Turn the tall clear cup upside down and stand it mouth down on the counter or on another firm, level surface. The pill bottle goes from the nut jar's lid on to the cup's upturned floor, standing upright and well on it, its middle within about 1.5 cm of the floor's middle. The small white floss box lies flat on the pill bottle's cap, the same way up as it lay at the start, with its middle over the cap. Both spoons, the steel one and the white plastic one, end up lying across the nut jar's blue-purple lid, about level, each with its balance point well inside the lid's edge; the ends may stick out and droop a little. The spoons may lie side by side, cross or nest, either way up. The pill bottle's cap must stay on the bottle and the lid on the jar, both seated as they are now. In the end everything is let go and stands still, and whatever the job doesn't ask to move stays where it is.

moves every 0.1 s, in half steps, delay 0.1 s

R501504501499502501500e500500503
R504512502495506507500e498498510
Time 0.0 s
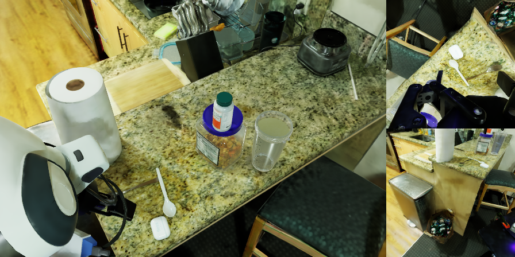C550 R465652316525595520405520524088e498586196

R508526506489512515500e499496523
R515542511482522524500e498494537
R523556517475532533500e497494554
R527564524469540541500e499492568
R528568531466546549500e504494582
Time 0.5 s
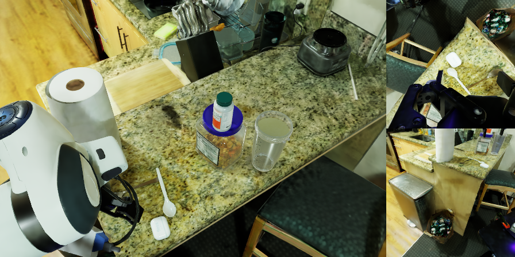C550 R467660318513599507407510535088e499586201

R527566540464554556500e511494594
R530560551464560562500e519498603
R533552564463566567500e527502609
R541544576463570573500e537506614
R551534588467574577500e550512613
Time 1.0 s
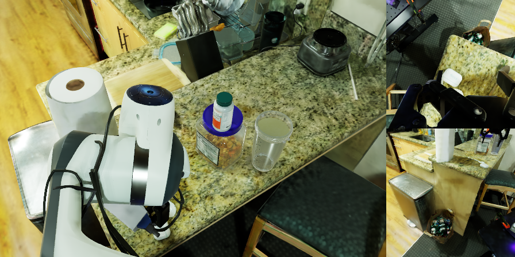C550 R474673326472595489428487568088e502585217

R569524599470578580500e561518611
R590514610473582581500e570524606
R613508619478582581500e579530601
R639502623482584580500e589536592
R664498622488584580500e599542581
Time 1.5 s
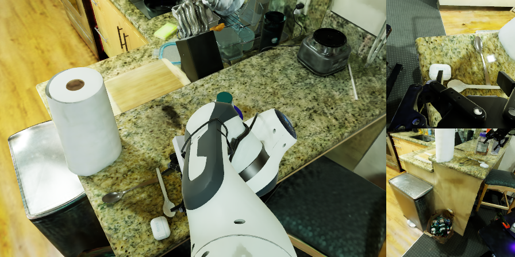C550 R493678346426567506486476596088e514589234

R687498615493582576500e604546569
R705500604497580572500e603550559
R717502588500578567500e601552547
R722506570503574561500e596552535
R721508550505568554500e589550525
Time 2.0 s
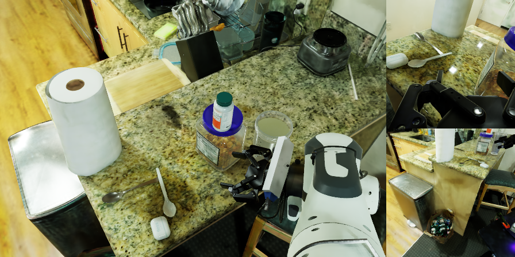C550 R533681364420532551549485586088e531597244

R711510532507562547500e583546518
R690510518507554542500e572542511
R660506508506544534500e559536506
R623504503505532527500e545530503
R582496502504520520500e530520503
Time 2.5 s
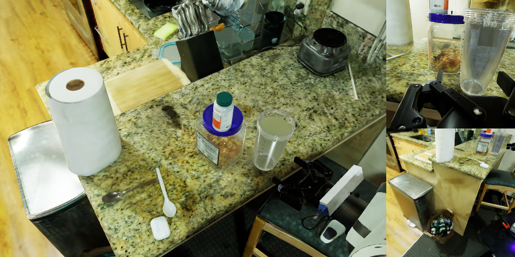C550 R569686366439513578579496562088e544603246

R544490504503510513500e515512502
R518486505502504509500
R505484506501502507500
R504484504501500507500
R503484503501500507500
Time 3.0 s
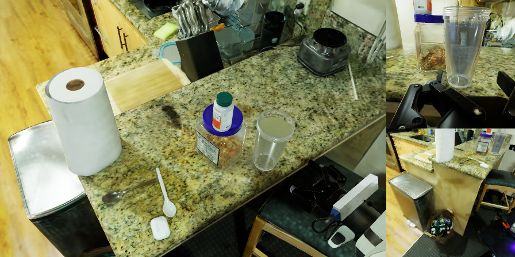C550 R574687367442510581581498558088e547605246

R503486503501500507500
R503488503500500506500
R501494501
hold
hold
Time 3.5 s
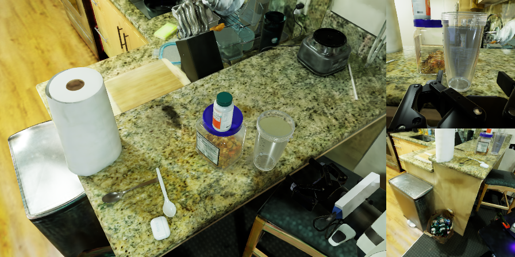C550 R574685367442509581581500558088e547606247

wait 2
R492520509497500497500
R482540522493500495500
R469560538491500492500
R463576552488502489500
R460580560485502486500
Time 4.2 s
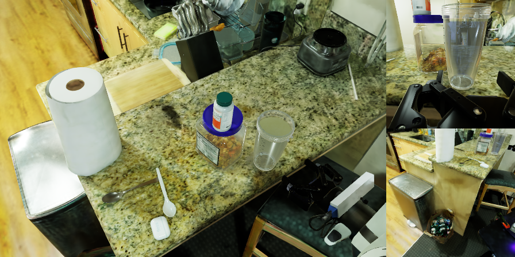C550 R571690370442512580581502559088e546607249

R470560548491502487500
R470542553495502488500
R471528555496502490500
R477520550498502491500
R476516548498502491500
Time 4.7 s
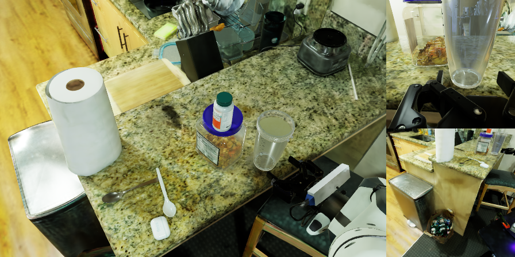C550 R564698379441517579581503559088e545610255

R478512544499504493500
R481510541499504493500
R485508532500504494500
R487508528500502494500
R492508524499502496500
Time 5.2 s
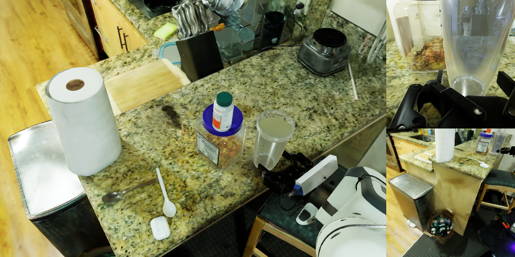C550 R559698385442517579581502559088e544612257

R492510524498504494500
R492510524498504494500
R489508523498504494500
R487508522498502494500
R493508517499502496500
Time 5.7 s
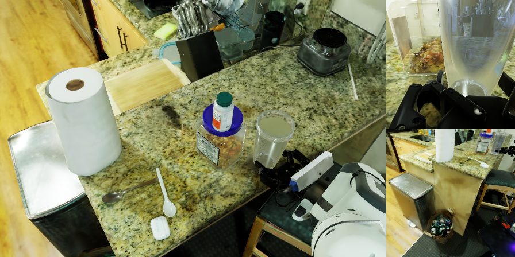C550 R557699388442517579581502559088e544613259

R498508513499504496500
R501508510499504496500
R501508507498504494500
R501506507498504494500
R501506507498504494500
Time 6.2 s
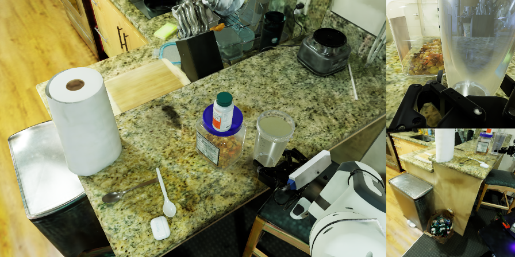C550 R557699389442518580581502559088e543613259

R500504506
hold
hold
hold
R500498497
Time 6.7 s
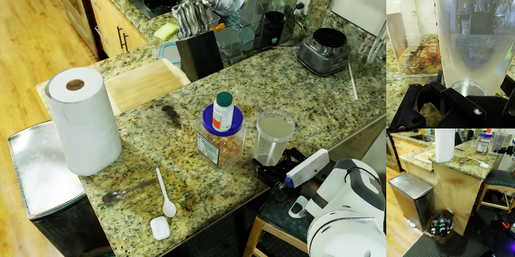C550 R557700390443520580582501558088e543613259

R500498497
R500496497
R500496497
R499498496
R499498496
R499498496
R499498496
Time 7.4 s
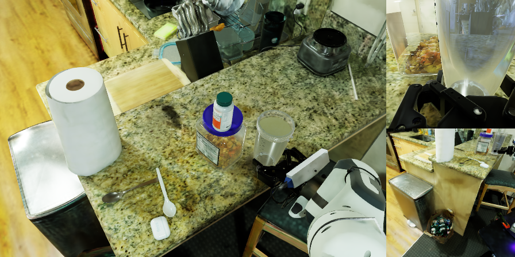C550 R557699390444519580582500558088e543613259

R499498496
R499498496
R497500497
R497500497
R497502497
R497500497
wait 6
R500502500500500500460
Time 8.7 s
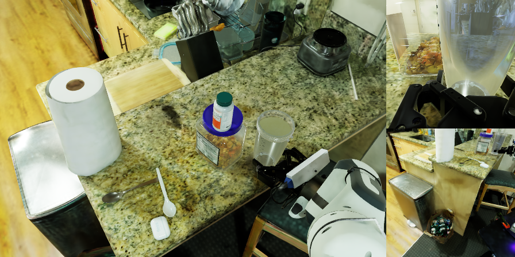C550 R557699389443519580582500558088e543612259

R500502500500500500460
R500500500500500500460
R500500500500500500460
R500500500500500500460
R500500500500500500460
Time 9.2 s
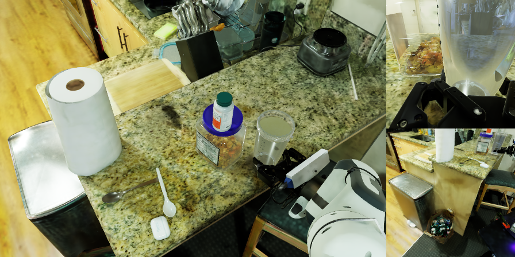C550 R557699389444519580582500558078e543612258

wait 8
R500480500
R500460500
R511420501506498498490
R523384501510498496490
R540364500519496494490
R552356499526494493490
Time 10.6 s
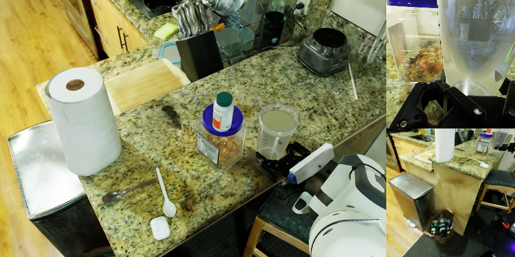C550 R560688390445517582582494557078e542609256

R562358498532494491490
R568368501535492488490
R569374503536492487490
R568376507538490485490
R548412509543490464490
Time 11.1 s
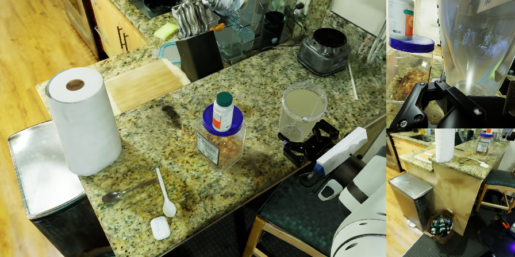C550 R572663389445505583580476555078e542606251

R528448510552490444490
R509482510563492417490
R501498510574492400490
R501502510581492386490
R501502510584492380490
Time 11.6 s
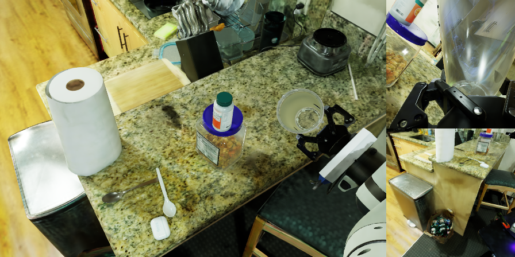C550 R575656389445501583552422535078e544606250

R501502510587492378490
R501502510585492376490
R501502510587492375490
R499502511585492373490
R499500511585492373490
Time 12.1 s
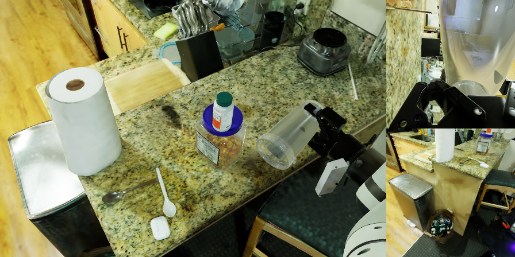C550 R576656389445499583477404484078e544606250

R499500511585494373490
R501500510578494386490
R501500510569494396490
R495500518554496425490
R487500528541498450490
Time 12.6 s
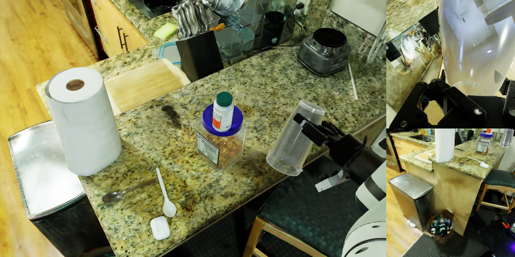C550 R575656389444499583426457449078e543606251

R476500545542498466490
R467504559544500471490
R460510570550500475490
R460512576553500475490
R474526561541500480490
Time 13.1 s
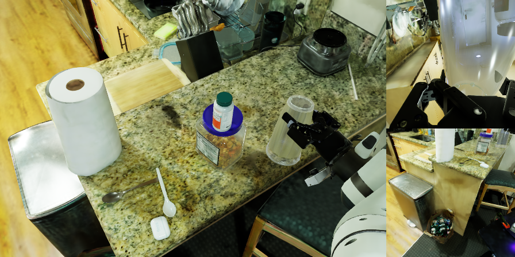C550 R570657395445490583419483444078e543608253

R489536545529498488490
R500538530519496491490
R506532522516496494490
R505524517513496497490
R503514516511496498490
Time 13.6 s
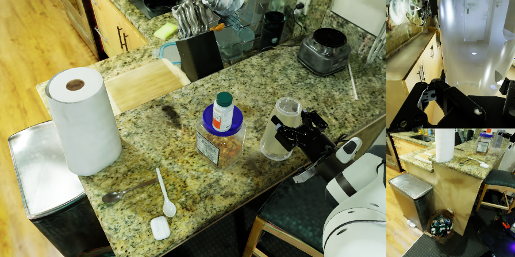C550 R566665400445484582417496444078e546614259

R502510514509496498490
R502508514509496498490
R502508514509494498490
R502512514509494498490
R501512513507494499490
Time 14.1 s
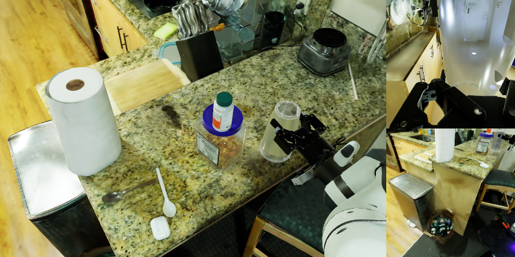C550 R567668401445483582417497444078e547616260

R501508513507494499490
R501502513507494499490
R502500511507496499490
R501500510507496499490
R501500510507496499490
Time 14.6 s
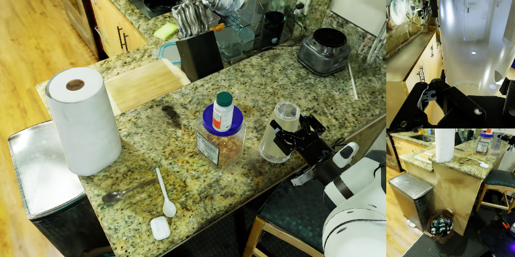C550 R567669401445483581418497444078e548618260

R501500510506496498490
R502500509
R501500507
hold
hold
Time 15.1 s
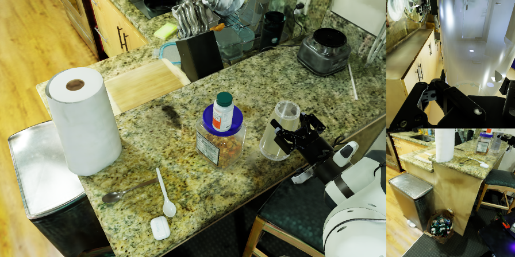C550 R567669403443480580418500442078e549620262

hold
R499500496
R499500496
R499500496
R499500496
R497500497
R497500497
R496500496
R496500496
R496500496
R496500496
R496500496
R497500497
R499500496
R499500496
hold
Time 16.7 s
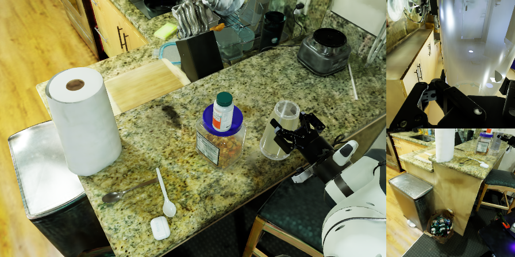C550 R567669403443481580419500442078e548620262

R500502497
R501506499
R503512500
R503518500
R503518500
R503522500
R503528500
R500500500
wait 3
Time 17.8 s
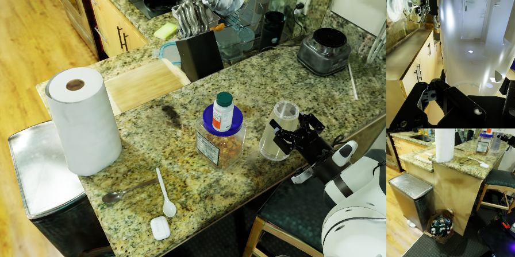C550 R566669402443481580419500442078e548619262

hold
hold
R501500501500500500514
R501500501500500500511
R501500501500500500511
hold
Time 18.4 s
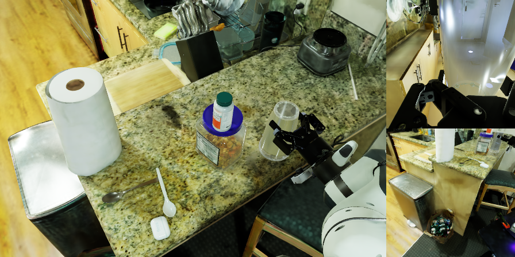C550 R566669402443481580419500442088e548619262

hold
R501504501
R501504501
R501504501
R501504501
R501504501
R501504501
R504482499
R506458495
R509418492495500494500
R510384491488498489500
R507402496476496479500
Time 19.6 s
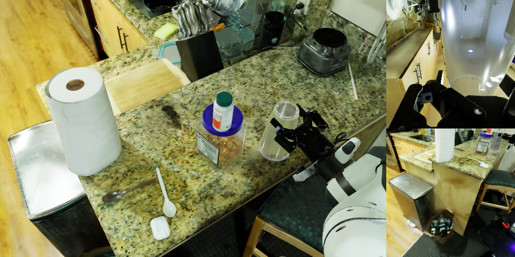C550 R567664402442482580419500441088e547617261

R504434504466496471500
R494472511461496465500
R486496515460496464500
R473498505458496462500
R466488495458496462500
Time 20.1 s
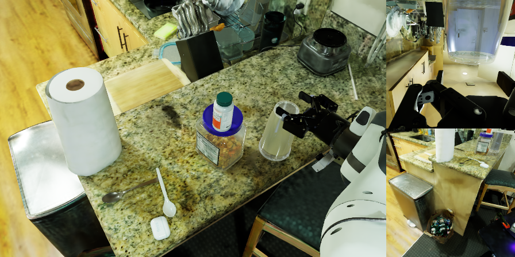C550 R565655400437513577423501437088e539608256

R453462475460496464500
R443440457460496464500
R430424439461496462500
R419420427461498462500
R417434427464498465500
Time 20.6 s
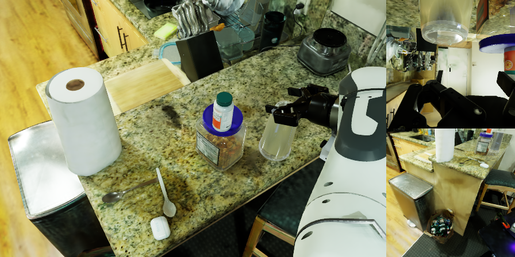C550 R556647394439544566427501432088e531600251

R419450433468500470500
R428468443475500474500
R451486460483502483500
R459494469485502486500
R466500477487500488500
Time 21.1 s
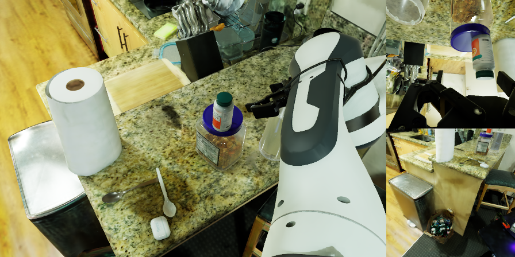C550 R541637383447566553429500430088e520592241

R464500481489500488500
R464496484491500490500
R465494485492500491500
R470494487493500493500
R474494489495498494500
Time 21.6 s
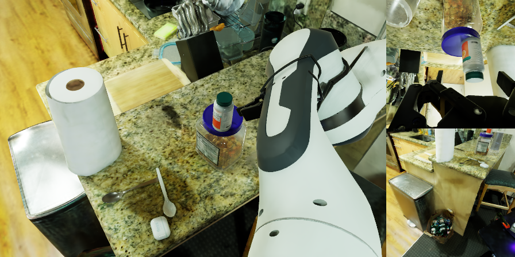C550 R537637380452573548429500430088e518591239

R474494489495498494500
R474494489495498494500
R474494489495498494500
R476494492
R481494493
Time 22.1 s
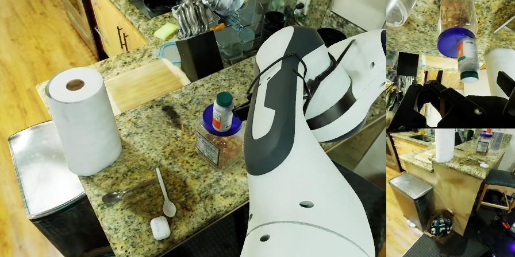C550 R534637379454576546429500429088e517590238

R485496495
R488498495
R489498497
R492498497
R496498498
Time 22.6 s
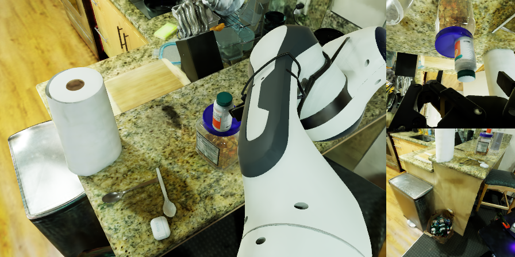C550 R532637378454577545430500429088e516590237

hold
hold
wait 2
R494516508
R486530518
R476548530
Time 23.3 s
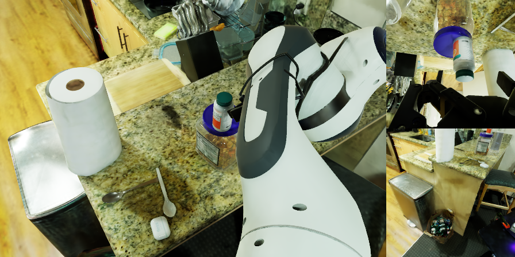C550 R531638377454577544430499429088e516590237

R472556541
R475558547
R483546542
R489536539
R494528535
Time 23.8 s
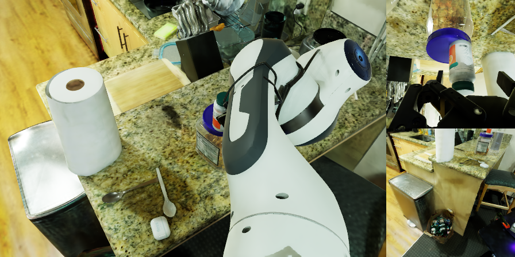C550 R526647381454578543430498428088e515591239

R494524535
R494520532
R494520532
R495518531
R495518531
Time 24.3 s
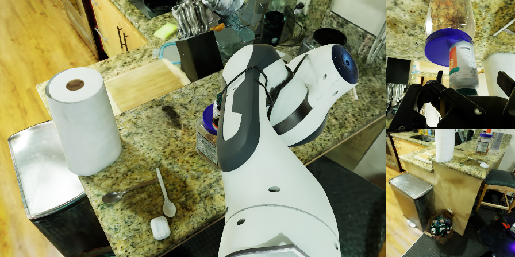C550 R524650383454578543430499428088e515591241

R495518531
R497514530506502500500
R500510527506502500500
R503506524506502500500
R503502521506502500500
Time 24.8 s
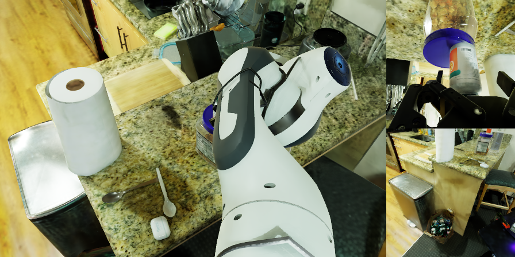C550 R523652384454578543430499428088e515592242

R503502521506502500500
R503502519
R500502516
R501500510
R501498507
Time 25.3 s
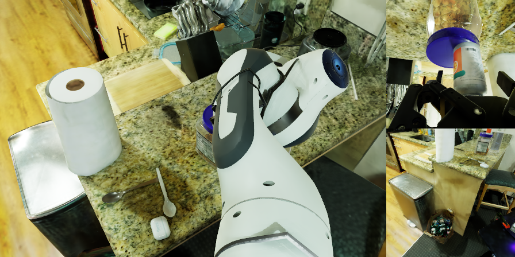C550 R523653387455577545429499430088e516592243

R501494504
R500494503
R501496501
hold
hold
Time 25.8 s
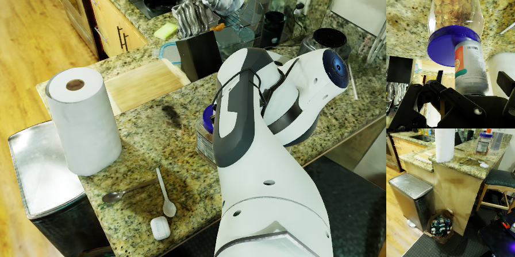C550 R523653387455577546429501429088e516592243

hold
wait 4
R499498499499500501460
R500498497499500501460
R500500497499500501460
R500500497499500501460
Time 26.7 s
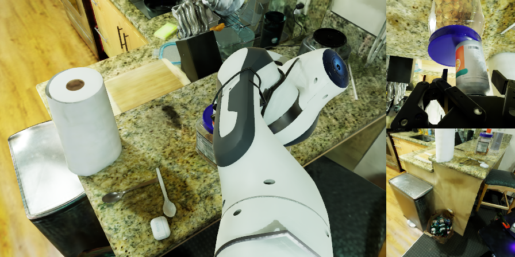C550 R523653387455577546430501429064e516593244

R500500497499500501460
R500500497499500501460
R501500499499500501460
R501500499499500501460
R501500499500500500460
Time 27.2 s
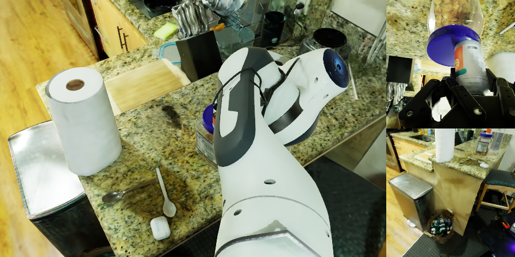C550 R523653387454577545430500429051e516593244

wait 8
R506478498
R513456494500502500490
R541448501500510500490
R565448507500518500490
R582456511497524500490
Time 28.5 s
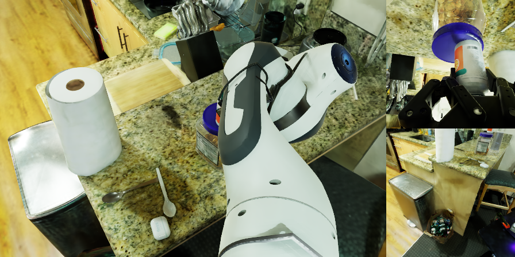C550 R528647388455576548428501431051e517593244

R562472509496520501490
R564480515494520500490
R569488524494524500490
R582488529496526498490
R566492527496522498490
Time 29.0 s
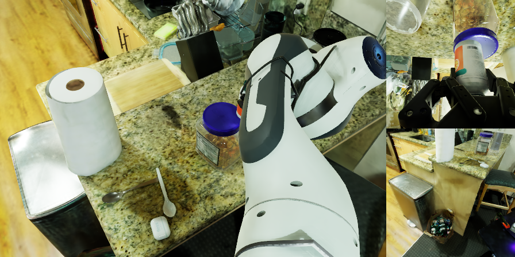C550 R541643390461575553419500441051e519594245

R573490531497524497490
R579488534497526497490
R588484539499530499490
R572486535499526499490
R574494536499526499490
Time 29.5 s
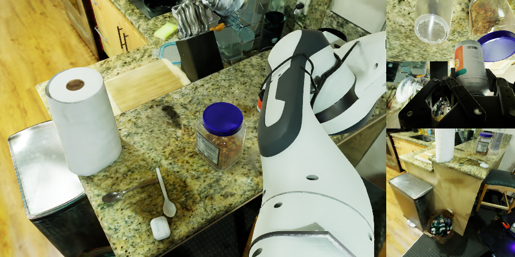C550 R555641393468576557412499452051e522596248

R574500536499526496490
R574504536499526496490
R567504534500524497490
R546500528500518497490
R528510523500512497490
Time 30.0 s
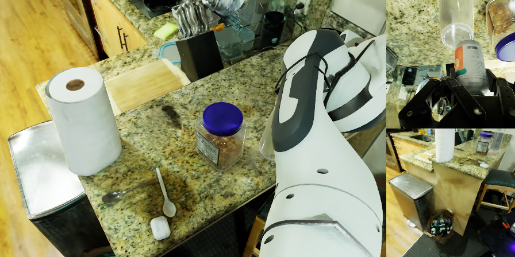C550 R567642396475576560407499463051e525599252

R516516518500508497490
R510520515500508497490
R509520513500508497490
R506518510500506497490
R502518509500506497490
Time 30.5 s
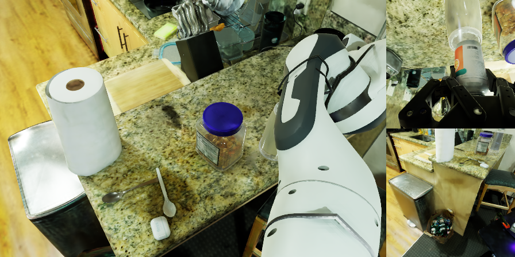C550 R569646398476576560407498464051e526601254

R501518507500506497490
R502520506500506497490
R498516504
R498510504
R497504503
